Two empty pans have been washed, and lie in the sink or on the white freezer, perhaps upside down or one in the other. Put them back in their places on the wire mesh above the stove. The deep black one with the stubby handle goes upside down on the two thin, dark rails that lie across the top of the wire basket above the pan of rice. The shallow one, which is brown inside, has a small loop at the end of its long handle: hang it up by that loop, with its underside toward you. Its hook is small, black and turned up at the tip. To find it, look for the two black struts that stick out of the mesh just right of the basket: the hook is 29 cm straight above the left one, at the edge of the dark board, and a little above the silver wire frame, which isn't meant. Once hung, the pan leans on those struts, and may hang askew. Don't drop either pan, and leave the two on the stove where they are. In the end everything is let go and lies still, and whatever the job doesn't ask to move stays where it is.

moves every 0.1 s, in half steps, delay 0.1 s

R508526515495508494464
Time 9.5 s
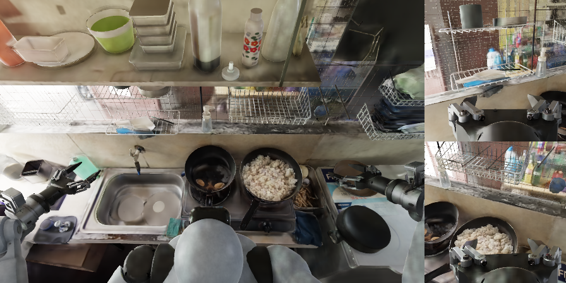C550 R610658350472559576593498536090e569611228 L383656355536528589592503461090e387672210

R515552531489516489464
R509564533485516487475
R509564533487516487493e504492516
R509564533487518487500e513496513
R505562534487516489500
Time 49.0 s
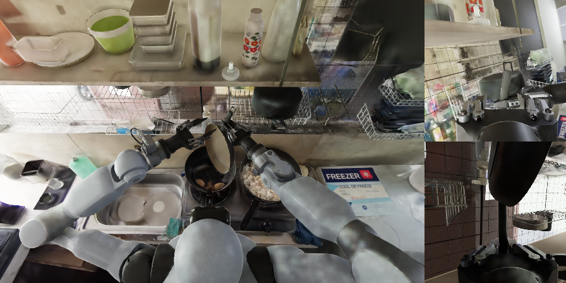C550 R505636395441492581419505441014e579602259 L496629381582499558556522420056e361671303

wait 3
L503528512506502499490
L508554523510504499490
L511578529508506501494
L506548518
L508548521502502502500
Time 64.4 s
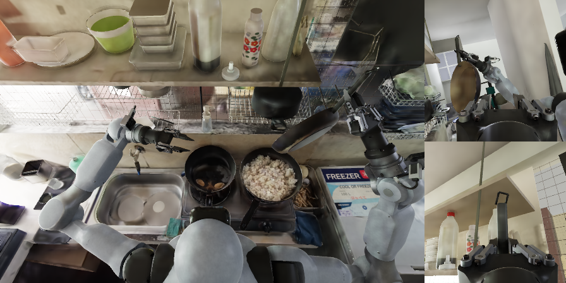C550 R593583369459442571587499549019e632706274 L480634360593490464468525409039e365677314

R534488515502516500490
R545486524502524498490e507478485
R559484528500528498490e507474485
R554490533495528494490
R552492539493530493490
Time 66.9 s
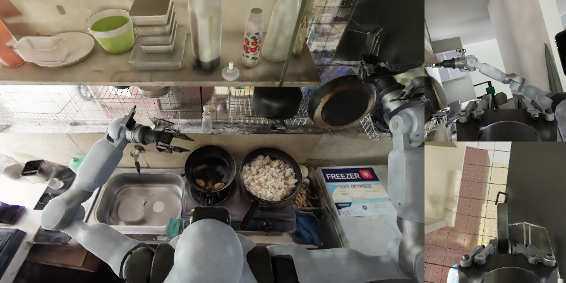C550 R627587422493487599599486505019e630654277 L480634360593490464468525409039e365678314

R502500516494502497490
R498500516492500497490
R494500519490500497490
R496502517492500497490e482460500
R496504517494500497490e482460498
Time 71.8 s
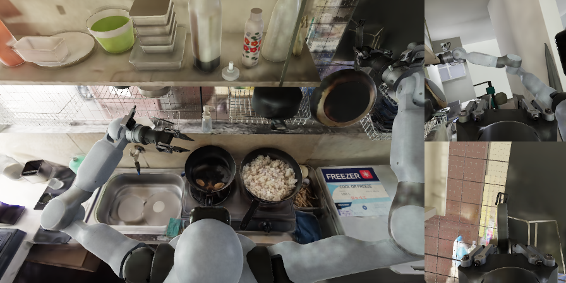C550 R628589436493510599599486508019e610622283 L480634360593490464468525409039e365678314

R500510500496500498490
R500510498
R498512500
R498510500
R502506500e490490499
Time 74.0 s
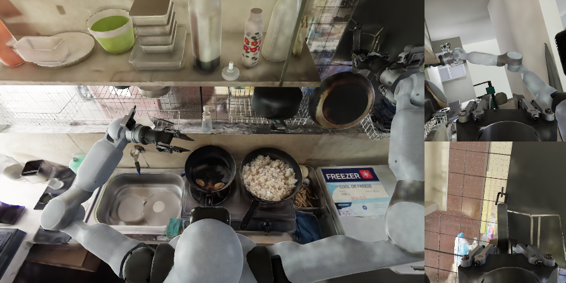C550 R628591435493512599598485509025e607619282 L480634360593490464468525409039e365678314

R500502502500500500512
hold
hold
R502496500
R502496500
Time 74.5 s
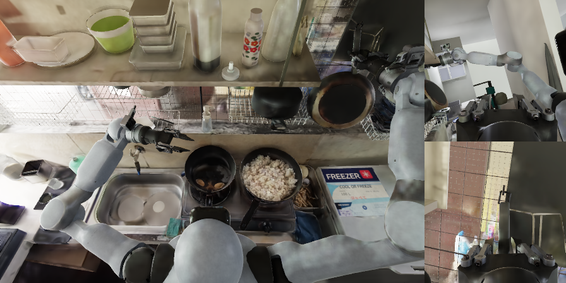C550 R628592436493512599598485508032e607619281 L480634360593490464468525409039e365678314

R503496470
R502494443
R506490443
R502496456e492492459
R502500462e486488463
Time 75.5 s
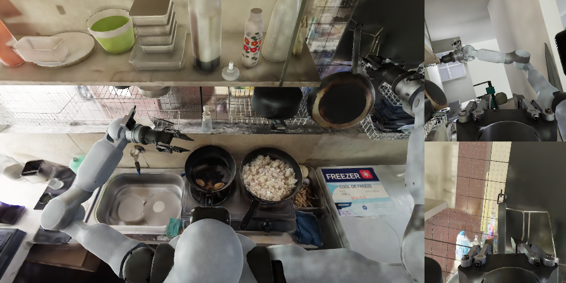C550 R629590419493511599599486509032e607619267 L480634360593490464468525409039e365678314

R501500486
R501498486
R499498486
R501498486
R501500492e485488493
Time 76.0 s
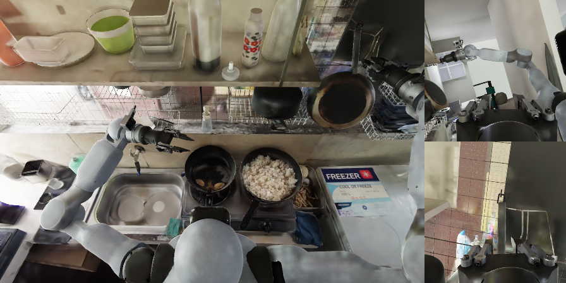C550 R629589416493511599598485509032e605617264 L480634360593490464468525409039e365678314

Re486488497
hold
hold
hold
hold
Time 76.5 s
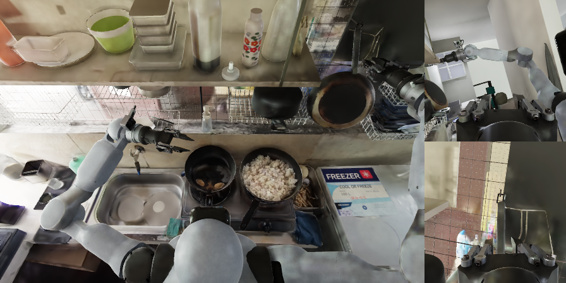C550 R630590415493512599599485508032e604616264 L480634360593490464468525409039e365678314

hold
hold
hold
hold
hold
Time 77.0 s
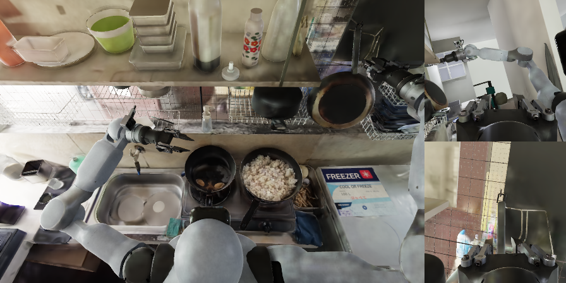C550 R629589415493512599598485508032e604616264 L480634360593490464468525409039e365678314

hold
hold
hold
hold
hold
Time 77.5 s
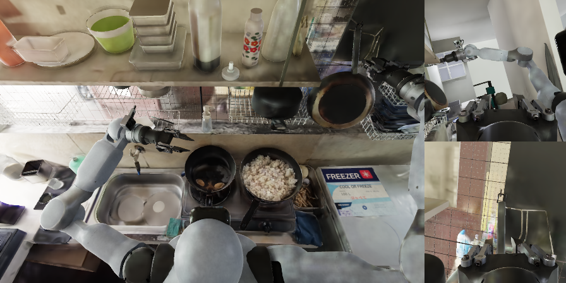C550 R629589415493512599598485509032e604616264 L480634360593490464468525409039e365678314

done
